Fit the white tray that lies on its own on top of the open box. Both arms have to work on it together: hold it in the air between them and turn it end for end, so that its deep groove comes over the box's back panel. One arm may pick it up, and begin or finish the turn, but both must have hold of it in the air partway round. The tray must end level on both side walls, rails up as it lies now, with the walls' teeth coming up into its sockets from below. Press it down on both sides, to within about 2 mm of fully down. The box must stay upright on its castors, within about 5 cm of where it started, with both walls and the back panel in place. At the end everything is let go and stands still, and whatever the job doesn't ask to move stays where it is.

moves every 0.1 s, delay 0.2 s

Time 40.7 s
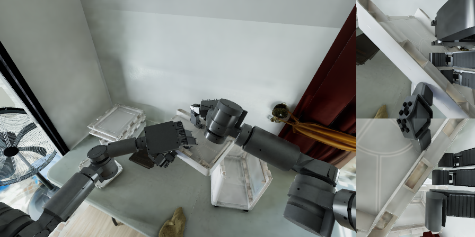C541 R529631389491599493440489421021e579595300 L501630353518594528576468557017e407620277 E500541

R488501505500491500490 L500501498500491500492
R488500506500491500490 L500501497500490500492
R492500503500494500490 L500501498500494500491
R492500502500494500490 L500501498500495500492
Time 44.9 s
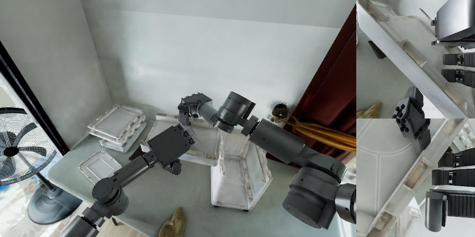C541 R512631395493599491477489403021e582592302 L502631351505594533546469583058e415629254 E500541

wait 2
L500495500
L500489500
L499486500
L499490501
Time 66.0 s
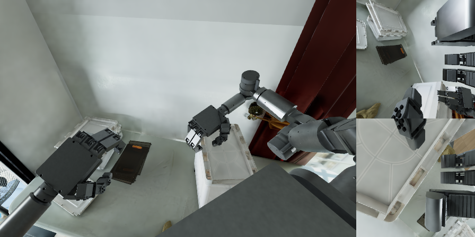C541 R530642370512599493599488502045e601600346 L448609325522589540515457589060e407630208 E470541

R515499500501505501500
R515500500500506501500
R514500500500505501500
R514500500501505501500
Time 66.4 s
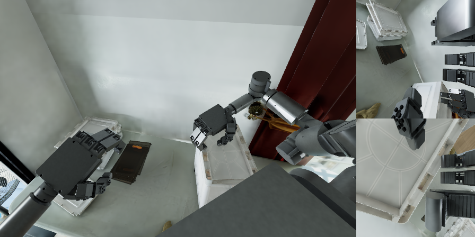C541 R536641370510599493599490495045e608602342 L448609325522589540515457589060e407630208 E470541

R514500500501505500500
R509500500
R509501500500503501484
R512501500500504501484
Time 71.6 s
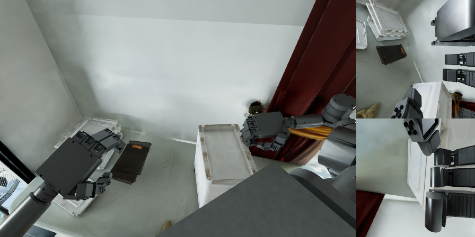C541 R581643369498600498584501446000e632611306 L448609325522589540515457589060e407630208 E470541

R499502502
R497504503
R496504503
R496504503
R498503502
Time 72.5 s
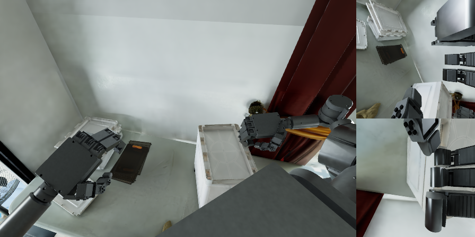C541 R579645370498600498584501446000e632611307 L448609325522589540515457589060e407630208 E470541

R500503500
R500503500
R500503500
R500503500
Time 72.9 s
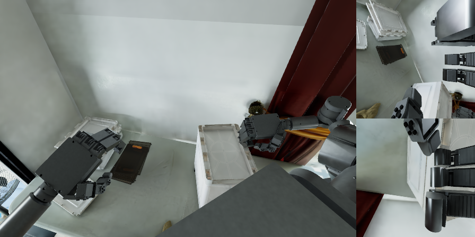C541 R579646370498600498584501446000e631611307 L448609325522589540515457589060e407630208 E470541

R500503500
R500503500
R501503500
R500503500
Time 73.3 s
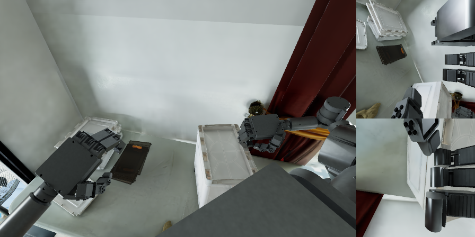C541 R579647370497600498584501446000e631612307 L448609325522589540515457589060e407630208 E470541

R500503500
R500503500
R500503500
R501503500
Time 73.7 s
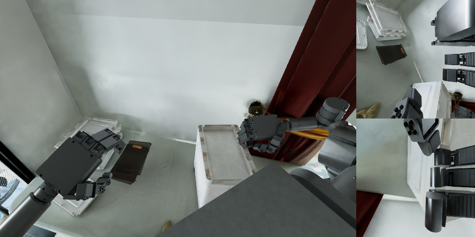C541 R579648370498600498584501446000e631612307 L448609325522589540515457589060e407630208 E470541

R501503500
hold
hold
hold
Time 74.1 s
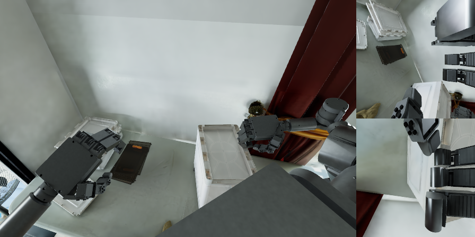C541 R579648370497600498584501446000e631612307 L448609325522589540515457589060e407630208 E470541

hold
R500495500
R500489500
R500487500
R500486500
R500488500
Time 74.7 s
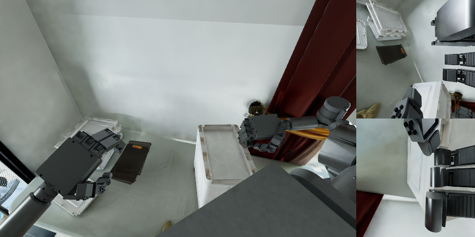C541 R579645370498600498584501446000e631611307 L448609325522589540515457589060e407630208 E470541

R500488501500500500528
R501487500500500500528
R501487500500500500516
R500487500
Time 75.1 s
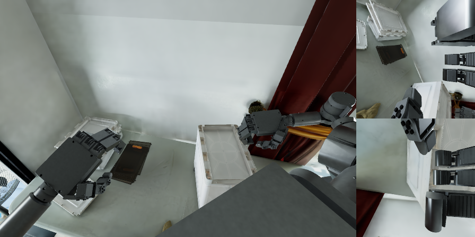C541 R579639370498600498584501446025e632610307 L448609325522589540515457589060e407630208 E470541

R500492500
R500492500500500500528
R500489500500500500528
R500486501500500500513
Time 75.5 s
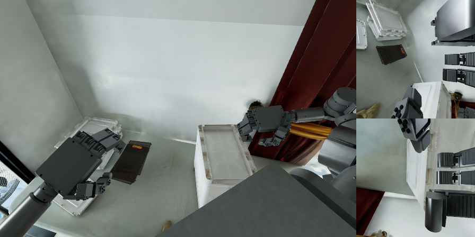C541 R579635370498600497584500446040e633609308 L448609325522589540515457589060e407630208 E470541

R500487500
R500493500
hold
hold
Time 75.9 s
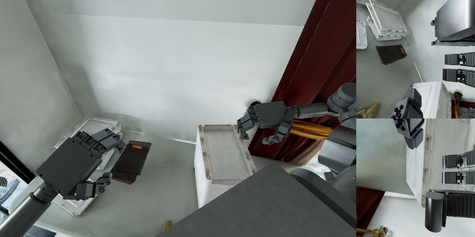C541 R579630370498600497584500446052e634608308 L448609325522589540515457589060e407630208 E470541

hold
hold
hold
hold
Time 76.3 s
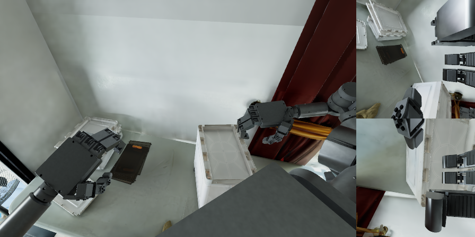C541 R579630370498600497584500446052e634607309 L448609325522589540515457589060e407630208 E470541

hold
hold
hold
hold
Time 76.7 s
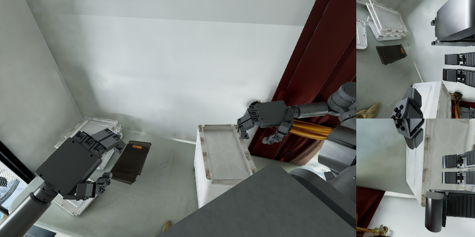C541 R579630370498600497584500446052e634607309 L448609325522589540515457589060e407630208 E470541

hold
hold
hold
hold
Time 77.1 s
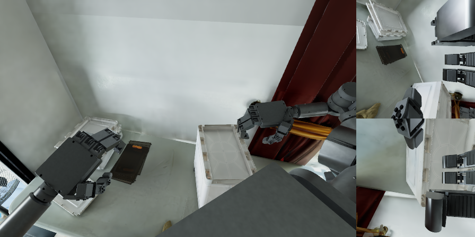C541 R579630370498600497584500446052e634607309 L448609325522589540515457589060e407630208 E470541

done
